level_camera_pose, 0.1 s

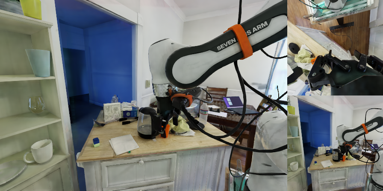R 114 253 459, 19 97 13, -68 23 -70, 88. Camera 479, 0 22 98, 100 -2 0
R528563365519597513432523430088

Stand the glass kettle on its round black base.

R528563368518597513431522432088
